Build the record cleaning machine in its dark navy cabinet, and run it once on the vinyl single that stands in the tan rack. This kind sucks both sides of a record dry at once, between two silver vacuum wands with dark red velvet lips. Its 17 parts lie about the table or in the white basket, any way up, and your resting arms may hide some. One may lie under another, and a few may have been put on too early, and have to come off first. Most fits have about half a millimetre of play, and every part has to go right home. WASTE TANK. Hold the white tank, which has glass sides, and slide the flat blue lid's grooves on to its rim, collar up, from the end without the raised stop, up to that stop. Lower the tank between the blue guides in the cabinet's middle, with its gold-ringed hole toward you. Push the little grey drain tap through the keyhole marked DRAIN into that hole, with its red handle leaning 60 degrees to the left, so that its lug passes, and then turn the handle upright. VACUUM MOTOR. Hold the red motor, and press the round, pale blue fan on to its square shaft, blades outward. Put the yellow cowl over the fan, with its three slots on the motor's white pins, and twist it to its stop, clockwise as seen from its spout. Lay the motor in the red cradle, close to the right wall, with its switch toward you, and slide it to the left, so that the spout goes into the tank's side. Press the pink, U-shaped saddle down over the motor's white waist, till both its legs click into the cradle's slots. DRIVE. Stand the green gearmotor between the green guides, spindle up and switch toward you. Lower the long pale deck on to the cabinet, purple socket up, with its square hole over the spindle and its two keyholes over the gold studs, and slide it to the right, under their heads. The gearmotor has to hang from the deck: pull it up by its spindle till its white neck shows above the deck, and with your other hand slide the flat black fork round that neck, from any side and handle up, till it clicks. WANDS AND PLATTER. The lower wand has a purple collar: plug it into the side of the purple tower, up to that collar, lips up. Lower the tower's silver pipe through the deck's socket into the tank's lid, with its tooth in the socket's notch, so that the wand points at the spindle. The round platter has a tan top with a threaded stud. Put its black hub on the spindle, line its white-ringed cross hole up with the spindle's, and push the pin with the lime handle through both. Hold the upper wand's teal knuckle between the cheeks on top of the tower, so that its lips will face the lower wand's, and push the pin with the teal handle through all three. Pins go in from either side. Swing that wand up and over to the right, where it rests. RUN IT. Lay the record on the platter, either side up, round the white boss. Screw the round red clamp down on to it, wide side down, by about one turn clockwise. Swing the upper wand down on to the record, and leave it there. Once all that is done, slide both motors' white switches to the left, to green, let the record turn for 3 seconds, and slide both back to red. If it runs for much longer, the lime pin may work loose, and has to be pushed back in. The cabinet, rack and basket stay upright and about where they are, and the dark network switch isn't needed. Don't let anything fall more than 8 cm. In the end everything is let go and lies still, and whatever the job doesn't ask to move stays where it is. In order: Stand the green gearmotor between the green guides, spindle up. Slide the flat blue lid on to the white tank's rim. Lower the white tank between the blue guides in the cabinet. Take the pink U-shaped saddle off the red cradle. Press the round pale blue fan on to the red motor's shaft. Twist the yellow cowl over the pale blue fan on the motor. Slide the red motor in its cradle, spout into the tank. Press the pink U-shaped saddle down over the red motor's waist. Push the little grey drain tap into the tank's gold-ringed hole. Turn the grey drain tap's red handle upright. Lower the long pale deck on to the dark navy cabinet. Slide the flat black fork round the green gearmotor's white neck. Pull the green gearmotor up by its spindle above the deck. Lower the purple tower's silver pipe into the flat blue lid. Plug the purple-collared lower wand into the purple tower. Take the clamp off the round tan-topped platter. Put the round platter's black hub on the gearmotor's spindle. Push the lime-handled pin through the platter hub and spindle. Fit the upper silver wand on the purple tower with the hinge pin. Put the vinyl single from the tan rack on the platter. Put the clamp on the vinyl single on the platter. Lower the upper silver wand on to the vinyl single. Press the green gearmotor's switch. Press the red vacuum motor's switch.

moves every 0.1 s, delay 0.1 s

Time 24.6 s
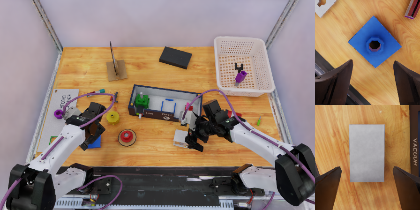C559 R532726345436575514523501597084 L426727344461587531563501578066

R486512509503502500500 L496512517504503498500
R488510510503502501500 L498510516504503498500
R489507510503503501500 L499508514504502498500
R491507509502503501500 L499508512503502498500
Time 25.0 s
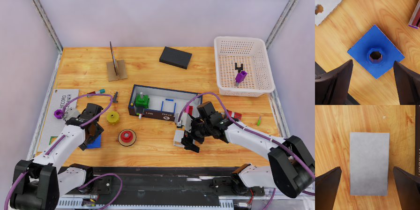C559 R529729345436575513521501598084 L423731346460587531563501578066

R492508507502503500500 L499507511503502498500
R493508505 L499505509502501498500
R493509504501502499500 L500504507
R494509503 L500503505501501498500
